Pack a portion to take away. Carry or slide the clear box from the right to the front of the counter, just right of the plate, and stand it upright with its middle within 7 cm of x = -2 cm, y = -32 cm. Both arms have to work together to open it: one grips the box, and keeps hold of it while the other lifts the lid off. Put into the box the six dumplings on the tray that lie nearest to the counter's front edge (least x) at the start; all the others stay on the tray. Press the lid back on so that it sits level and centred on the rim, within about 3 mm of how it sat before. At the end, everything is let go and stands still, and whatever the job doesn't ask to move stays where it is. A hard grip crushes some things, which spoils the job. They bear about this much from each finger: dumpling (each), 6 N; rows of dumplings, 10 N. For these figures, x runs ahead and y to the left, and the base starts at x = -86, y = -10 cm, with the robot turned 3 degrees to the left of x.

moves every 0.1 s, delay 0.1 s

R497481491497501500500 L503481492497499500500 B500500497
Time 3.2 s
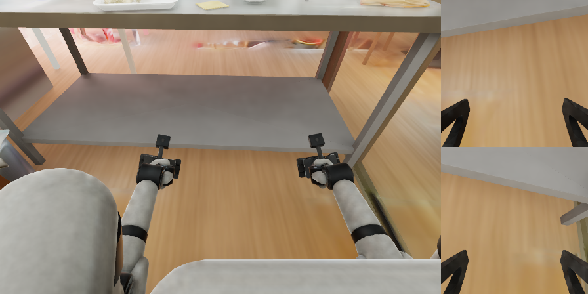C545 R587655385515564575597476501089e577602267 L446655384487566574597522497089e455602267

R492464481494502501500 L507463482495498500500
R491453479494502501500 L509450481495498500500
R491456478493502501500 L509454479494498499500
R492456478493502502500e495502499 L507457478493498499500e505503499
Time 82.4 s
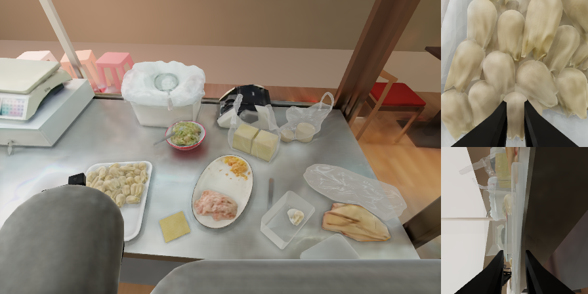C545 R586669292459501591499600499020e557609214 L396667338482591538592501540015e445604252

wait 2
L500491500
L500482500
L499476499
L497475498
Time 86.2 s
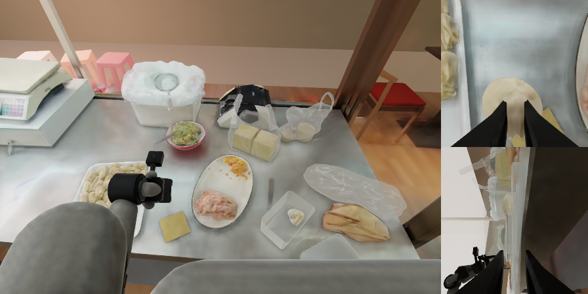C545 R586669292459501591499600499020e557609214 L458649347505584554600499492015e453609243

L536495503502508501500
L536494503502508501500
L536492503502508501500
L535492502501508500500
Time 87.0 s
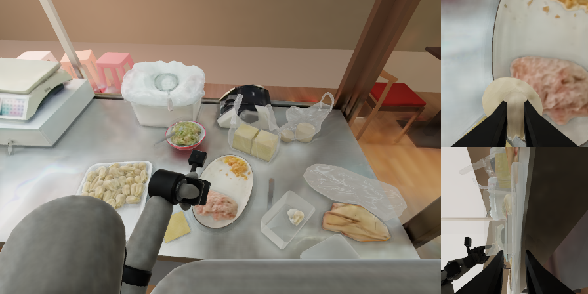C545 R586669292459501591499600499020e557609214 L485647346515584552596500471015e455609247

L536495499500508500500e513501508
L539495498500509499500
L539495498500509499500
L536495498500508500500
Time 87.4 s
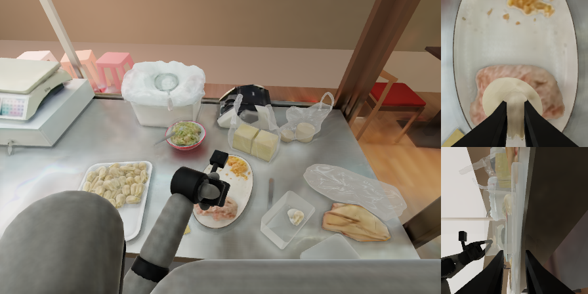C545 R586669292459501591499600499020e557609214 L499646345521585549592501460015e458609251

L537495498500508500500
L536495498500508501500
L536495498500508501500
L536494497501508502500e519500510
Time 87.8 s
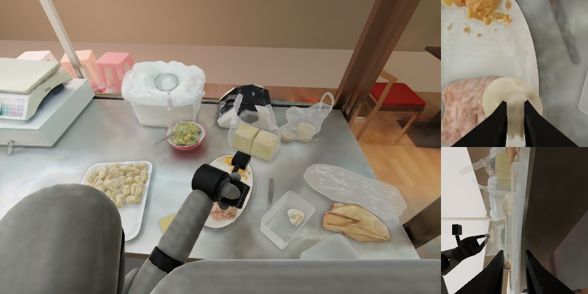C545 R586669292459501591499600499020e557609214 L516646343526586545586500449015e463608256

L536495496501507504500e523500509
L540496494500507503500
L539496494501507504500
L535494496502506505500
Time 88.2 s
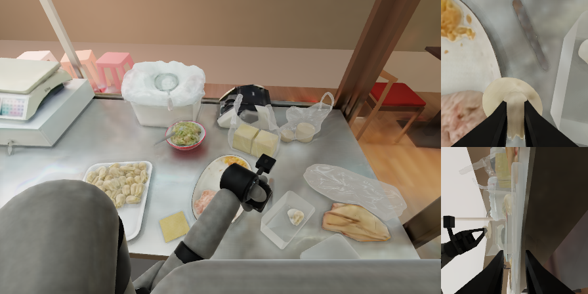C545 R586669292459501591499600499020e557609214 L528646340525587542581505441015e469608259

L536495495501506505500
L537495495501506505500
L535494495502506505500
L523494497502504503500e520498502
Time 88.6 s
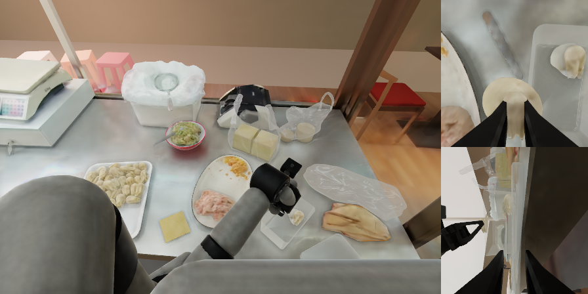C545 R586669292459501591499600499020e557609214 L543646337522589541574512434015e478607264

L519495498501504502500e518498500
L522497495500504501500
L525497492499505501500
L518497496500503502500
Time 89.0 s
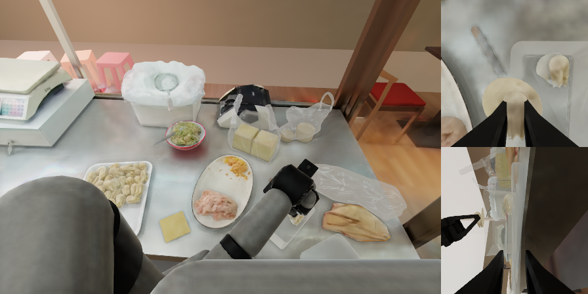C545 R586669292459501591499600499020e557609214 L550645336520589540571515431015e485606265

L514498498
L511500499501502501500
L510500499
L510500499501502500500
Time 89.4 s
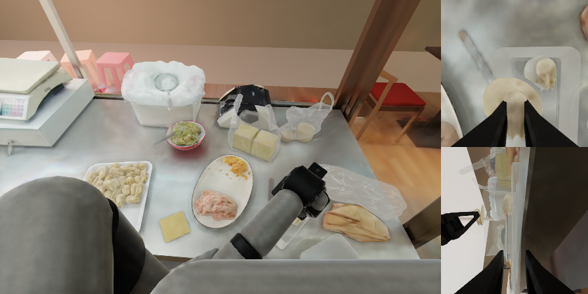C545 R586669292459501591499600499020e557609214 L553647335519590539569516429015e488605266

L511498501502502500500
L510499500
L508499500e508500496
L506497501e507500496
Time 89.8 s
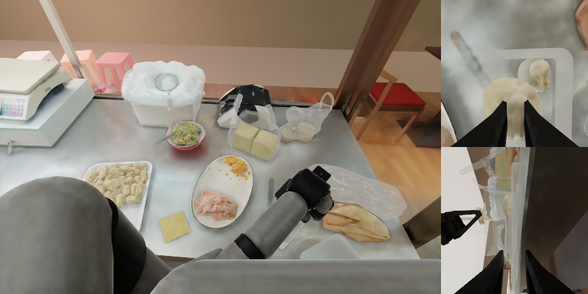C545 R586669292459501591499600499020e557609214 L555648335518590540568518429015e489604266

L508497498
L507497498
L507496499
L506497499
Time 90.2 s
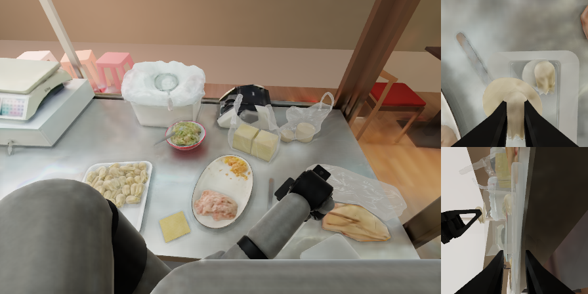C545 R586669292459501591499600499020e557609214 L555648335518590541568519429015e490605266

L504498499
L502499499
L502499499
hold
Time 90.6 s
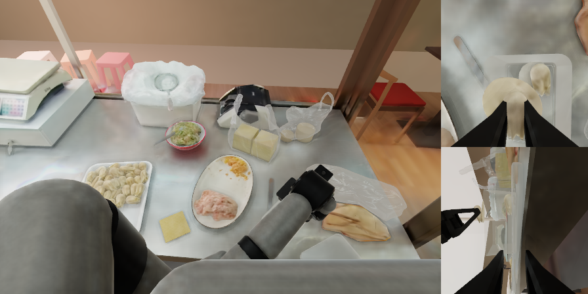C545 R586669292459501591499600499020e557609214 L556647335519589541567518428015e490605266

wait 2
L503511504
L507523507
L502529505
L496525505
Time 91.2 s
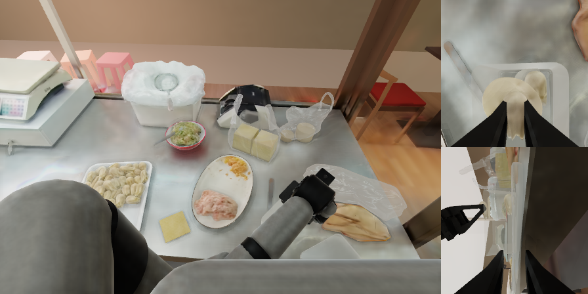C545 R586669292459501591499600499020e557609214 L559653336520589541566518427015e491604266

L496516504
L495513503
L496512503
L495512503
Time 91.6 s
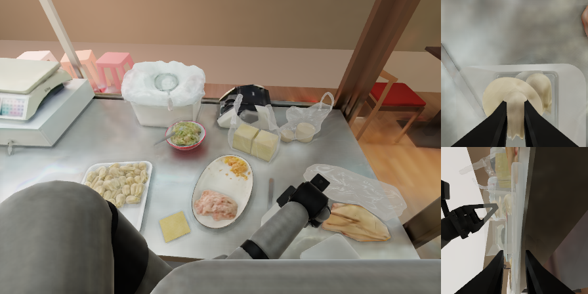C545 R586669292459501591499600499020e557609214 L559660337520589541567518428015e492605265

L496511502
L496508502e504501496
L496508502e504501496
Re499500500 L498504501e501499500
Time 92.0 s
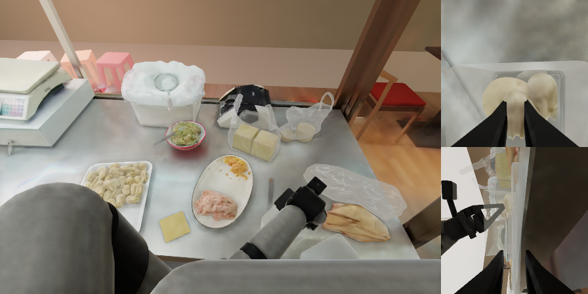C545 R586669292459501591499600499020e557609214 L558664337520589541567518428015e492605265

L497505502
L496506503
L494506504
L495503503501499502514
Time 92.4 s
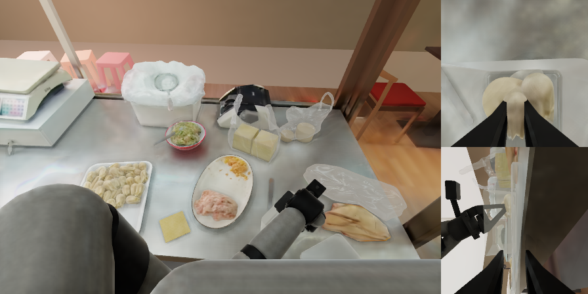C545 R586669292459501591499600499020e557609214 L559666337521590539566517427015e492605264

L496501503501499501514
L496500503500499501509
L496499503
L496500503
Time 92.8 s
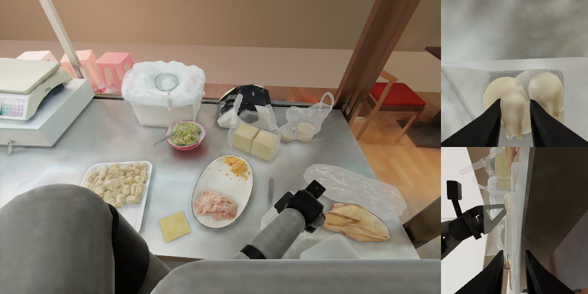C545 R586669292459501591499600499020e557609214 L559666337520589540566517427027e492605264

L496500503
L496500502
L497500501
L498500500
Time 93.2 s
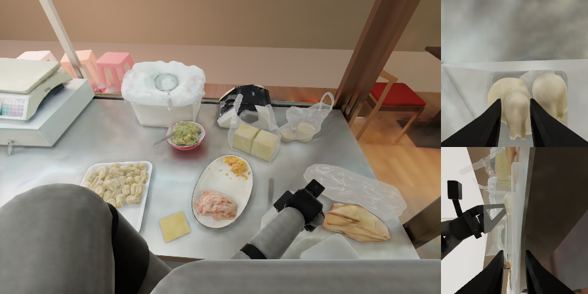C545 R586669292459501591499600499020e557609214 L558666337520589540567518427027e492605265

hold
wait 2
L500488499
L502476498
L505469499
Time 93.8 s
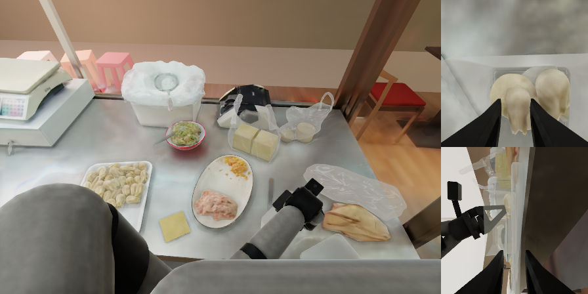C545 R586669292459501591499600499020e557609214 L557664337519590539568517428027e492605265

L506470496
L504469496
L504466498
L492472501501499497500
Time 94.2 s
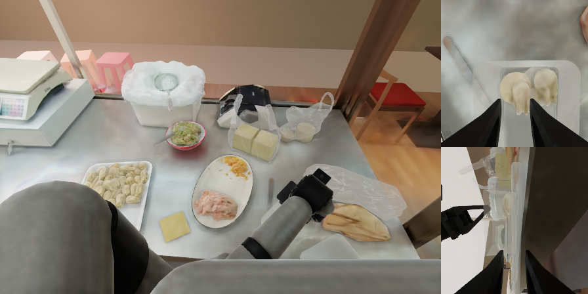C545 R586669292459501591499600499020e557609214 L557651336518590540568518429027e491605265

L480478503502497495500
L469492503502495495500
L464503502500494495500
L477506499499497496500
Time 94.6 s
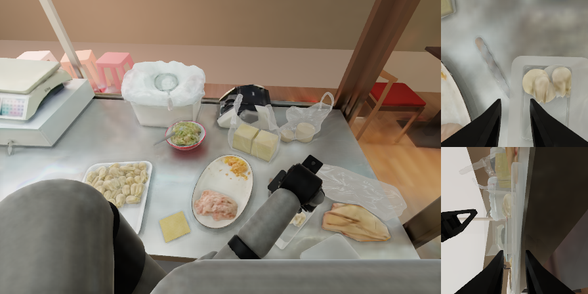C545 R586669292459501591499600499020e557609214 L546643340521587545574516435027e485606263

L480503500500498495500
L475501502501496493500
L478501503501496496500
L480504499500498496500
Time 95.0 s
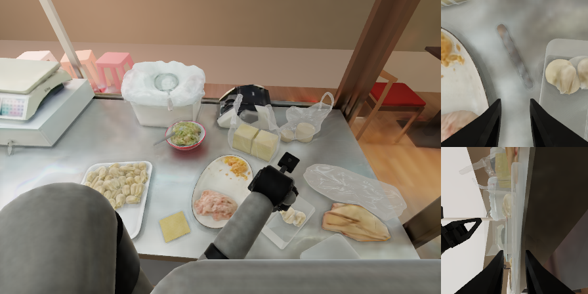C545 R586669292459501591499600499020e557609215 L537643342522585548578514439027e479608259

L475501501500497493500
L477501504501496496500
L480503500500497496500
L476501501501496493500
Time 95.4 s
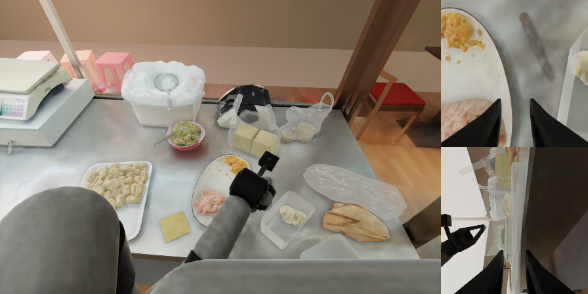C545 R586669292459501591499600499020e557609215 L527644343524583550582510444027e473610255

L477500503501497495500
L480503499500498495500
L477501501501497493500
L477501503502496496500
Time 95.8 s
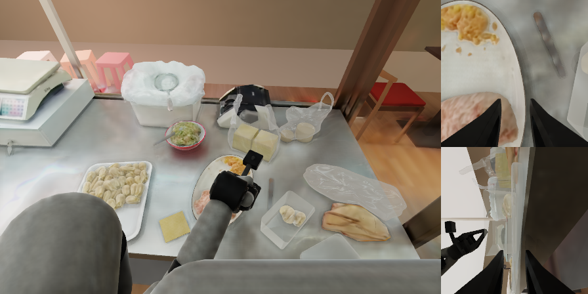C545 R586669292459501591499600499020e557609215 L517643345527581553586504449027e469611250

L482503499500497497500
L477501500499496497500
L466500505499493499500
L470500503499493499500
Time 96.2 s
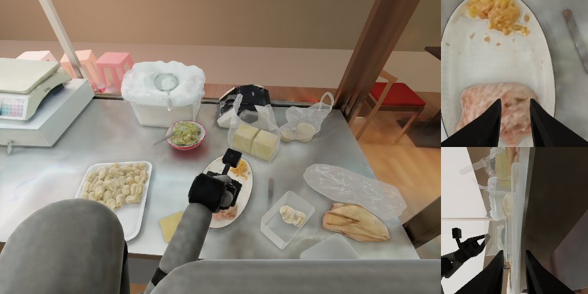C545 R586669292459501591499600499020e557609215 L505644347525579556590503456027e466611246

L470502500498494499500e491499496
L469502501498494499500e490499497
L466501502499493501500
L467500503499492500500
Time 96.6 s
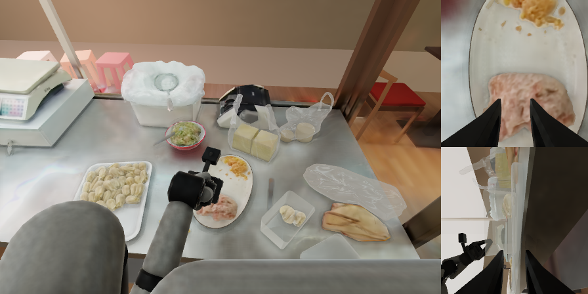C545 R586669292459501591499600499020e557609215 L489644349518580557595502467027e463611245

L469502500498493499500
L469503499498493499500
L470501499499494499500
L470502497498493499500
